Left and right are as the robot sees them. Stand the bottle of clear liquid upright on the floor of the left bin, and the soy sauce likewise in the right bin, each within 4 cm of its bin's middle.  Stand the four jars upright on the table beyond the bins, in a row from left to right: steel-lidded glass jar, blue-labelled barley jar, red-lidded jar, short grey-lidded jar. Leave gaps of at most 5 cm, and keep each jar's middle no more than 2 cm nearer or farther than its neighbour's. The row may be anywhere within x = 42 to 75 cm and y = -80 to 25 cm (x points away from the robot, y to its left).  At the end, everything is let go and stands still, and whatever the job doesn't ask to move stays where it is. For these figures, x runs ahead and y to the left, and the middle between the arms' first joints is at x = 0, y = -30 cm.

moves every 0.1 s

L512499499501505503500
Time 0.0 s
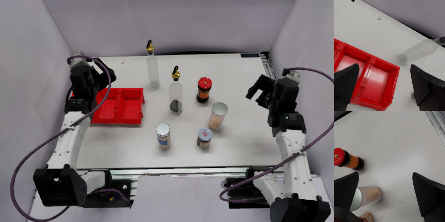C558 R584675381518553583586533460086 L425665402492532595588459522086

L523499497503510507500
L544500493505519512500
L557500488507525516500
L570495485512530518500
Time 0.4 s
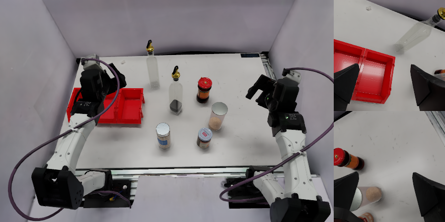C558 R584675381518553583586533460086 L439670400506533594594467506086

L577490483516533518500
L582490483518534517500
L583490483519534516500
L580491483520532514500
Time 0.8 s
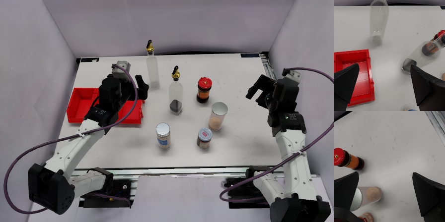C558 R584675381518553583586533460086 L463671394531528591595481474086

L579494484520531513500
L568499489517526510500
L559500493514522508500
L543499500511515504500
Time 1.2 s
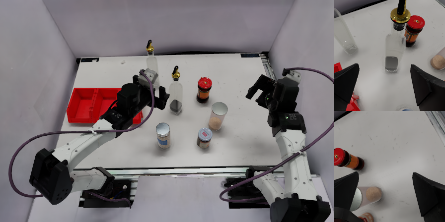C558 R584675381518553583586533460086 L488675388555523580583496444086

L533498504509510502500
L520496508507506500500
L513494510506503500500
L508489509506502499500
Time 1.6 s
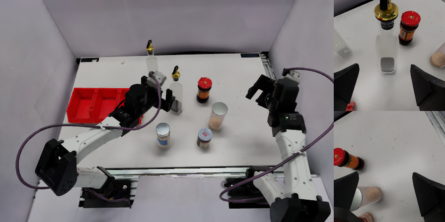C558 R584675381518553583586533460086 L494679389558525578580499441086

L506485507506502498500
L505482505506502497500
L505480504506502497500
L506480504506502497500
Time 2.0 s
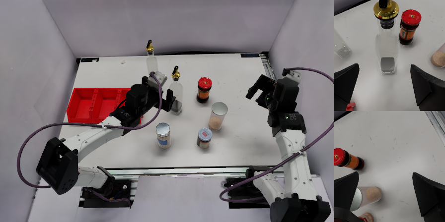C558 R584675381518553583586533460086 L494680389557526578580500441086

L506480504506502497500
L505482504506502497500
L504487502505502498500
L502494501
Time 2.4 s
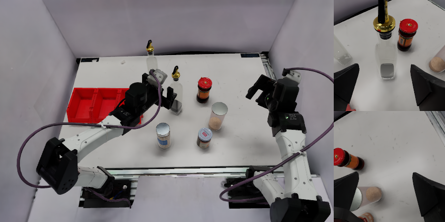C558 R584675381518553583586533460086 L495675390560520578579501439086

hold
hold
hold
L499502500
L499502500
hold
hold
L499502500
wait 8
L506497506
L513492511
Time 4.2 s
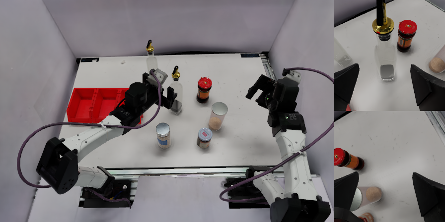C558 R584675381518553583586533460086 L496675391560519578579501439086

L522492522
L527494528501500499500
L524502527
L520507522
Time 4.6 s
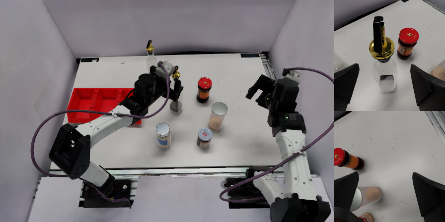C558 R584675381518553583586533460086 L503676400560521577579501439086

L514503515501500499500
L511495511502500498500
L507489508503499498500
L503487506503499497500
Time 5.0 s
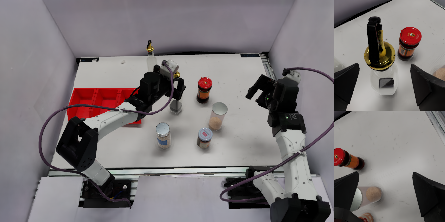C558 R584675381518553583586533460086 L505679403560522577579501438086

L501489504502499498487
L501491503502499498487
L502491502502499498490
L502492502
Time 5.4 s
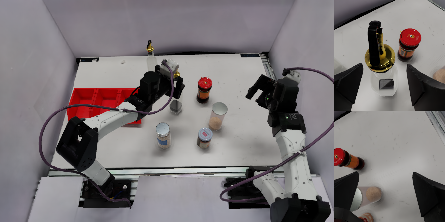C558 R584675381518553583586533460086 L505678403560522577579501438073

L502492502
L502492502
L502492502502499498483
L501495501501500499483
L500498501501500499487
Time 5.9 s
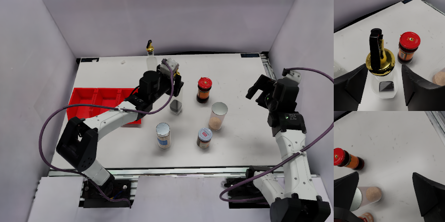C558 R584675381518553583586533460086 L506676403560520577579501439057

L500500501
hold
hold
L499502499
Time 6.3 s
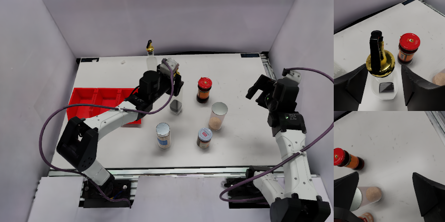C558 R584675381518553583586533460086 L506676404560519578579501439056

L499502499499500501460
L499502499499500501460
L500501499499500501460
L500501499499500500472
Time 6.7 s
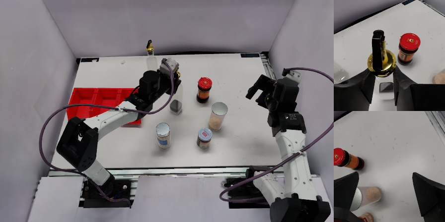C558 R584675381518553583586533460086 L506676404560519578579501439029

L500501499499500500472
L499501499499500500472
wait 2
L499503498499500501490
L499506498498500502490
L498501497496500503490
L497497496495500504490
L496481496495500504490
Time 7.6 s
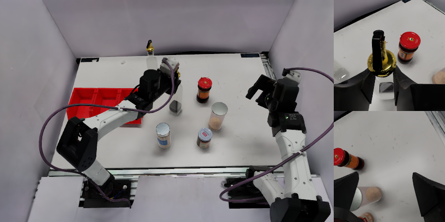C558 R584675381518553583586533460086 L506676404560523577579501439029

L497465496496500503490
L498452498500500500490
L500439500505500497490
L502434503510500493490
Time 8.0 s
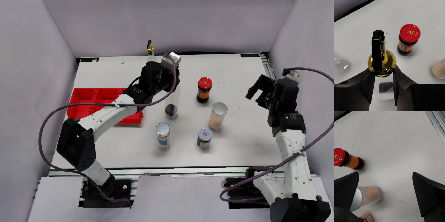C558 R584675381518553583586533460086 L505673402558534574579501439029

L504432505513500490490
L504442505513500490490
L503450504512500491490
L503456504511500491490
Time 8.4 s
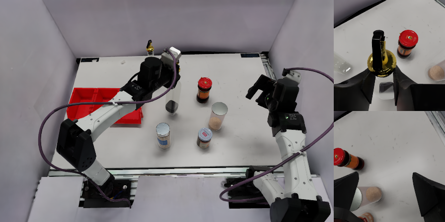C558 R584675381518553583586533460086 L505668403558533575579501439029

L503456504511500491490
L503454505512500491490
L504453505513500490490
L504454505512500491490
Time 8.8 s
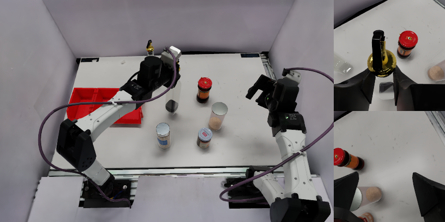C558 R584675381518553583586533460086 L505666403558532575579501439029

L503461504511500492490
L502467503510500493490
L501474502508500494490
L500480500506500495490
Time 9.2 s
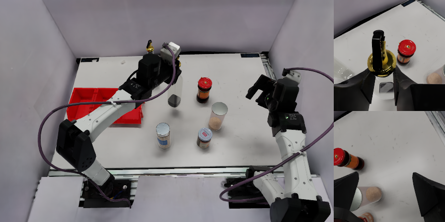C558 R584675381518553583586533460086 L506660404559525577579501439029

L500485500505500496490
L499490500503500498490
L500497500
L500504500
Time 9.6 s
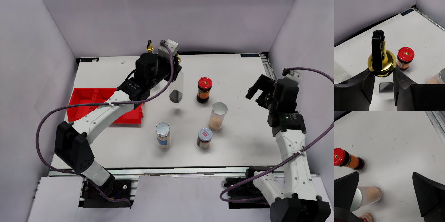C558 R584675381518553583586533460086 L506655404560519578579501439029

L500507500
L500507500
L500507500
L500507500
L500507500
L500506500
L500507500
L500506500
L500506500
L500506500
L488506501498497502490
L476505503497495502490
L457500501497491502490
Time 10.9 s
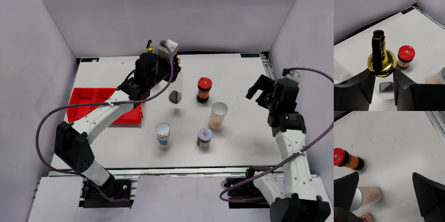C558 R584675381518553583586533460086 L504657404559521578580501440029

L438493499497487502490
L422484496498484501490
L416476494499482501490
L415475494499481500490
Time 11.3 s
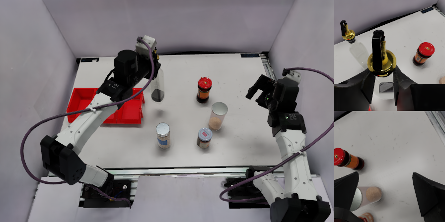C558 R584675381518553583586533460086 L481650405545521587588501453029

L416480495498480501490
L424484497498481501490
L431484499499482500490
L444485501502486499490
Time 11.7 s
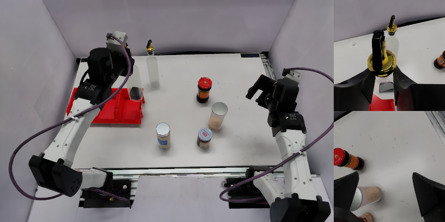C558 R584675381518553583586533460086 L456645405526522594596501473029

L453483502506488498490
L469501502508492498490
L481521502509495498490
L493545503506498499490
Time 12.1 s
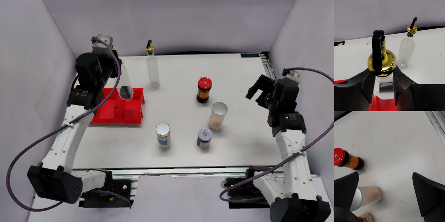C558 R584675381518553583586533460086 L445648404517517597598502482029

L497556505503499499490
L498548506503500499490
L498536505504500499490
L498519505507500498490
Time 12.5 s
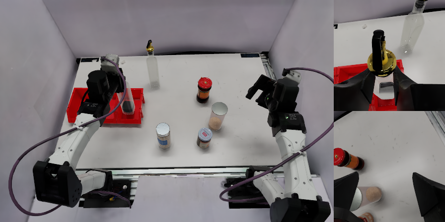C558 R584675381518553583586533460086 L445670403517525595598502482029

L499510505508500498490
L500505504507500498490
L500505503506500499490
L502506502504501499490
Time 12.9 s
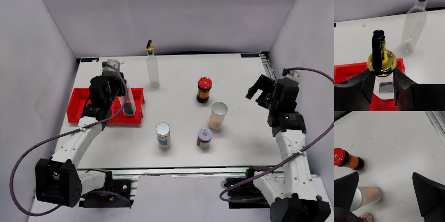C558 R584675381518553583586533460086 L445675404517523596598502483029

L504509501503502499490
L504506501502502499490
L504505501
L503504501
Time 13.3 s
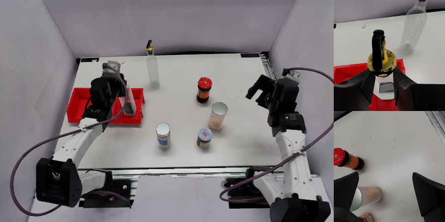C558 R584675381518553583586533460086 L445675404517521596598502483029

L503505501
L503505501
L504504500
L503504500
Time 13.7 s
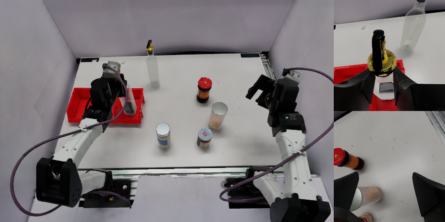C558 R584675381518553583586533460086 L445675404517520597598501482029

L502504500
L501504500
L501504500
L501504500
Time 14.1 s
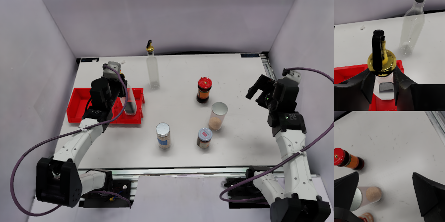C558 R584675381518553583586533460086 L445675404518519596598501481029

L500504500
L500504500
L500504500
L500504500
L500504500
L500504500
L501504500
L500504500
L500503500
L499503500
L500504500
L500503500
L500503500
L499503499
R490502505499495497500 L499503499499499500540
R480505510498489495500 L499503499499499500540
R462514520496480491500 L500505499498499500540
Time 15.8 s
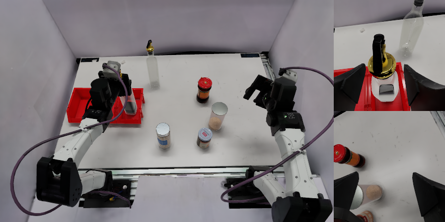C558 R580677382514555583588531464086 L446674404519517597598501481066

R450519528495473487500 L498510497496499501522
R439524535494468485500 L497513489493499502518
R433527538494465483500 L495515481492499502511
R432524539496466484500 L492512463490499502500
